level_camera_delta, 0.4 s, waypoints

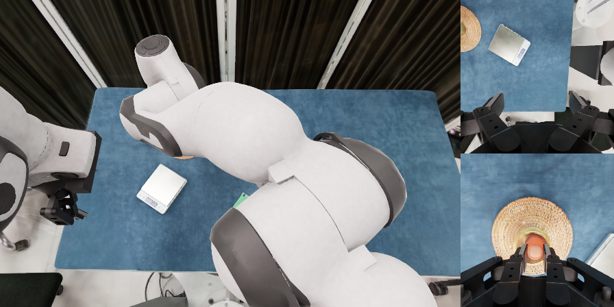R -149 768 407, 2 100 -2, 2 -2 -100, 20. L -280 540 147, 1 100 -4, 0 -4 -100, 85. Camera 851, 0 92 38, 100 0 0

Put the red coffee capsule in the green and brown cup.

R497503505502499502480
